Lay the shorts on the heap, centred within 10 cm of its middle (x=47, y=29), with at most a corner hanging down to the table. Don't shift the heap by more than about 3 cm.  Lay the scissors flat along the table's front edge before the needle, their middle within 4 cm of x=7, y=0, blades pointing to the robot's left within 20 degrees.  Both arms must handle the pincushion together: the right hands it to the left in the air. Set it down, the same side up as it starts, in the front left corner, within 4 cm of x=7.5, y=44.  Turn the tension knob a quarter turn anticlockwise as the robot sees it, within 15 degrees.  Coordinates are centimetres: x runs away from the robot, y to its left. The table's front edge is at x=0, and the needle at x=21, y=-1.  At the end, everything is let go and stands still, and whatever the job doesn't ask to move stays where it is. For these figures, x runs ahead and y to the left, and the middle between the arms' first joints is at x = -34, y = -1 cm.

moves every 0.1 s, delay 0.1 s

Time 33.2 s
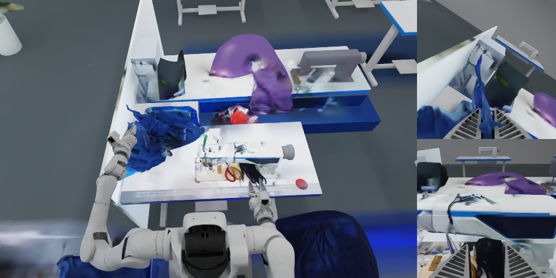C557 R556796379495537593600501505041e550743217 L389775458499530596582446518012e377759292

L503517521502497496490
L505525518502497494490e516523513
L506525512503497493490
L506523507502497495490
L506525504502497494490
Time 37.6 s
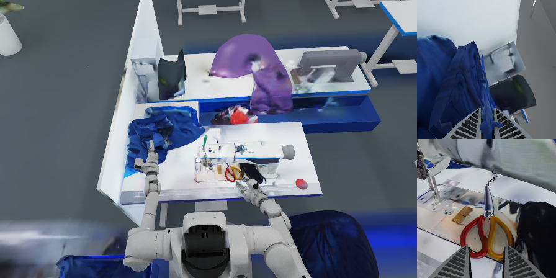C557 R539837397462557573589501546041e577778252 L404825458483514598538410520017e412789292

R495508525 L500500500500500500520
R497506524501500499500 L502498485
R493509524 L504497470
R495507522 L502501469
R498508518 L500500469
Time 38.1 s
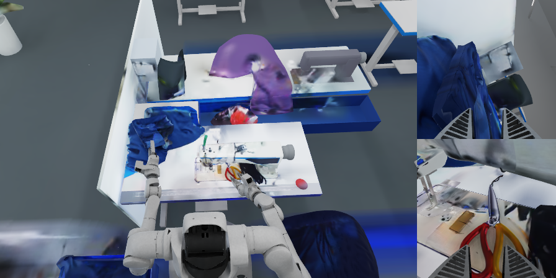C557 R534842408461557572588501547041e575784262 L406823451484514598538410519035e413789286

R499510513 L501497469
R499508511501500500500 L501498470
R501504508 L499500480
R501504505 L499497485499500500516
R499504504 L499494487499500500516
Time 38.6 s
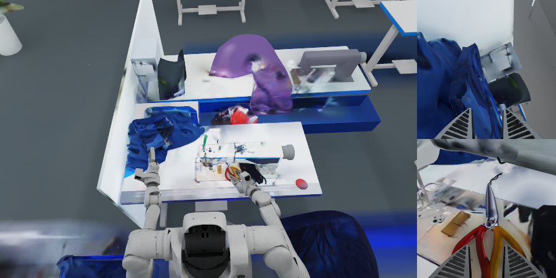C557 R533847412462557572589501547041e574786267 L407821440483514598538410520043e413788275

R499504504 L500494487499500500508
R500502504 L500496489
R501502503 L500497491e504499490
R500501502 L499498493e504500492
R500501502 L501499494
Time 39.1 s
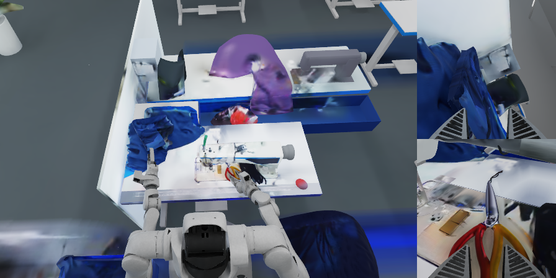C557 R532849413461557572588501547041e574787268 L408818435483515598538410520049e413787269

R500501503 L500498494
R501501503 L500498494
R501501502 L500498494
L499499496
R500499502500500500460 L499500498
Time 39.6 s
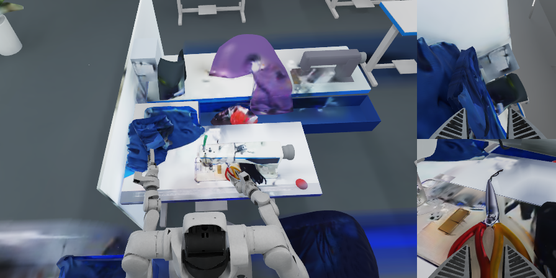C557 R532850413461557572588501547036e573787268 L408817433483515598538410520050e413787267

R501499502500500500460 L499501499
R501499501500500500470
R500499500500500500470
R500499500500500500470
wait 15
R504490490 L502496490500505506506
R509481479 L504491480500511511506
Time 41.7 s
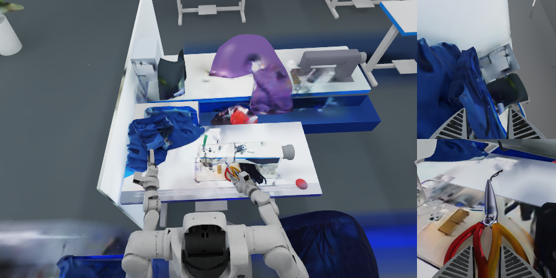C557 R534846412462557573589500546031e574785264 L408815431487514598544412518053e409784264

R507488467 L506492478500513511509
R504498461 L507495480499512510507
R502501464 L506497483499509507500
R502500465499498500490 L507495481499510508507
R502500463500496500490 L507493478499512510506
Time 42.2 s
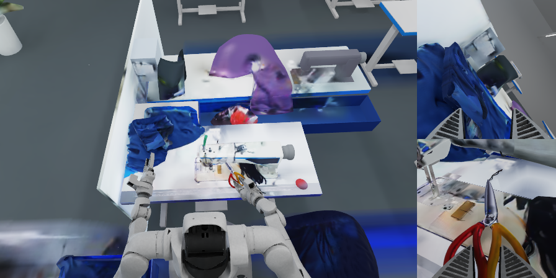C557 R538843396461557572588500548031e578778252 L410811421504514599562422509063e398773256

R500501474500497501490 L506497484499509507500
R496502476499494500490 L508498484499509507507
R494499474500490500490 L509493480500512509507
R490500474500486500490 L512493477499514512509
R488503477499484500490 L513496476499514513506
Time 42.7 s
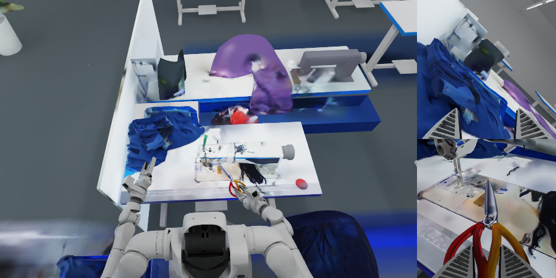C557 R536843384451557566580500560031e583772247 L413807413518517597574433498071e389762251

R487502486500484500490 L515496476499514512505
R487501492500485500490 L516497477498514512500
R486500499500484500490 L518497478498514512500
R485500504501483500490 L519497478499515512500e489475497
R482500509501482500490 L521497478499515512500e490477498
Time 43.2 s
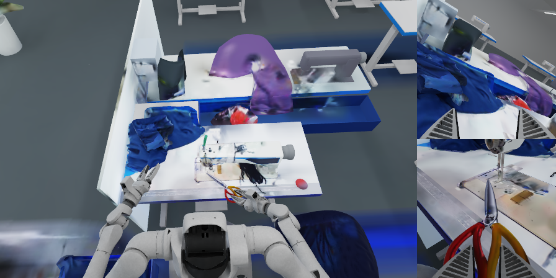C557 R529844379434558548559501581031e593771257 L421803403537525590585451479075e380747249

R481499512501481500490 L521498479499514512500
R482497518501481500490 L522498479499514512500
R482497522502481500490 L522497479499514512500
R484496525502482500490 L523497480499514512500
R486495526502483500490 L523498480498514512500
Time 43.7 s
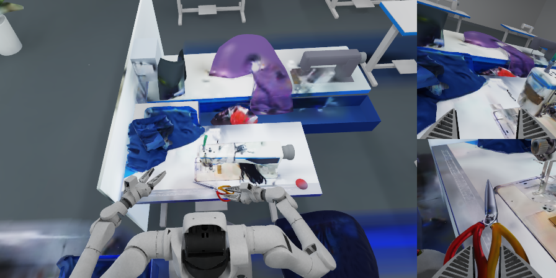C557 R516846383420557518524503597031e596777284 L431800394551537577586472456075e375734250

R487495527503483500490 L523498479498514512500
R486495527503483500490 L523498479499514512500
R489497524503487500490 L521498481499513511500
R492497521503492500490e499496536 L518499484499511509500
R493500513501495500490e503493526 L515499486499509507500
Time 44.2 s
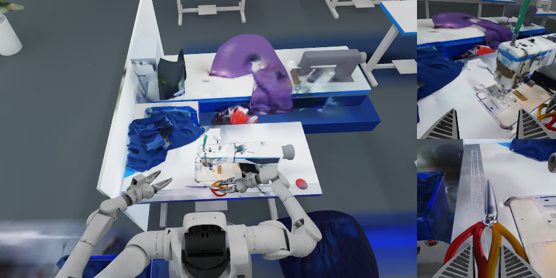C557 R509847389418557499501502600031e593780305 L441798386558550564578488439075e372726252

R501498512 L509500491499505504500
R500500508501499500490 L507500493499504503500
R499504501 L507499494500505504500
R498504501e507494506 L508499494500505504500
R499505500e509492506 L507499494499504503500
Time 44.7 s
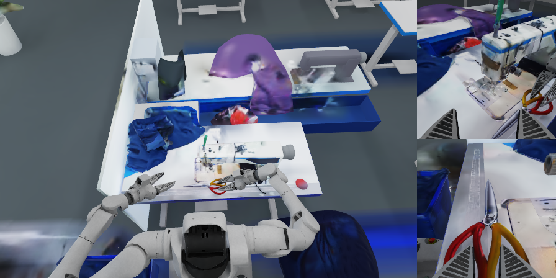C557 R508848390418557498498502600031e593779310 L444798383559554560574493433075e371723254

R504501506 L506499494499503502500
R501501504501500501490 L505499495500503502500
R499503502 L505499495500503502500
R498503501e504495506 L505500495500503502500
R498501500e506494505 L504500497
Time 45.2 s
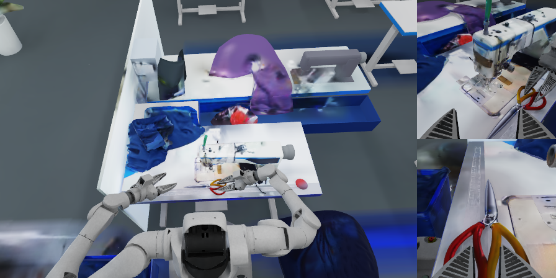C557 R508849391418557498498501600031e595777312 L446797381560557557571496430075e371721255

R504499505 L502500498
R501500503
hold
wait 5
R500500500500499500514
R500500500500499500513
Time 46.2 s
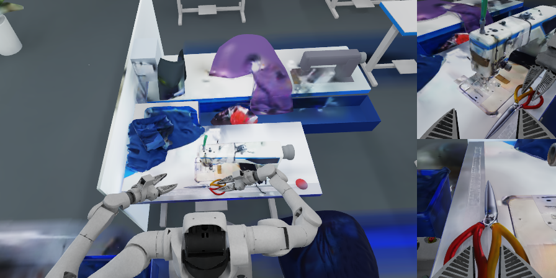C557 R509849392418557498498500600035e596776313 L446797381560557556571496429075e371721255

R500500499500500500512
R501501498
hold
hold
hold
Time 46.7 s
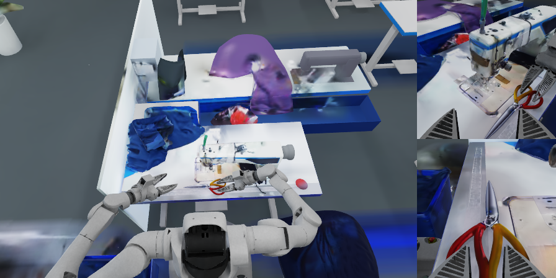C557 R509848392418557498498500600041e597775312 L446797381560557556571496429075e371721255

R505488500
R509476499
R507478497501503500500
R504486495502505501500
R500490493503510503500
R498490494504515504500e523482461
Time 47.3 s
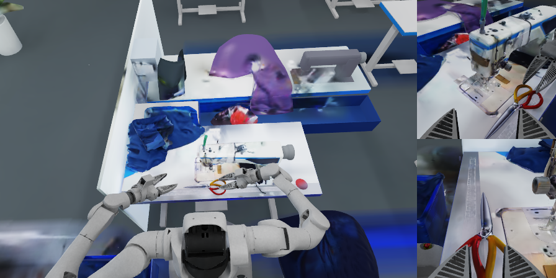C557 R510837394416553512511495599041e604770304 L446797381560557556571496429075e371721255

R497496488503516504500e521481459
R497497487503515504500
R495497487503514505500
R494497488503514505500
R494496490503514505500
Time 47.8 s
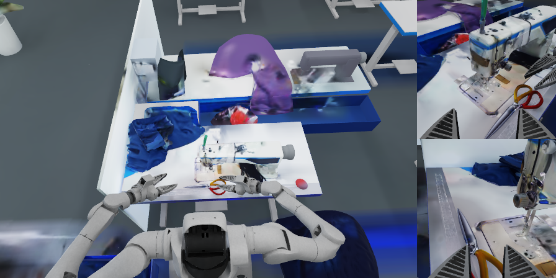C557 R509833393419544540540489591041e610764286 L446797381560557556571496429075e371721255

R493495490504515506500
R493494492504515506500e490504464
R493494492504515506500
R493494495504515506500
R493494496504515505500
